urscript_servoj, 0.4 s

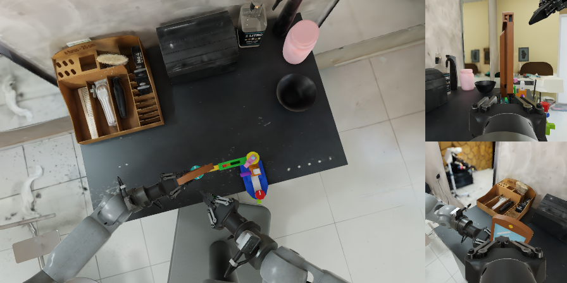R joints 94 60 -94 125 140 -20 9, 378 133 299, 42 66 -62, 88 -45 12, 3. L joints 146 0 -85 -116 -71 -26 25, 430 164 144, 55 -84 -1, -84 -55 -1, 17. Camera 421 114 1150, 12 1 -99, 14 -99 1
servoj([1.6401, 1.0458, -1.6381, 2.1820, 2.4482, -0.3460, 0.1637]) # right
rq_move(247) # right
servoj([2.5502, -0.0056, -1.4879, -2.0162, -1.2354, -0.4581, 0.4389]) # left
rq_move(206) # left

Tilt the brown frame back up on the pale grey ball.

servoj([1.6372, 1.0273, -1.6514, 2.1771, 2.4285, -0.3562, 0.1487]) # right
servoj([2.5663, -0.0520, -1.4715, -2.1173, -1.0517, -0.4705, 0.2105]) # left
rq_move(248) # left
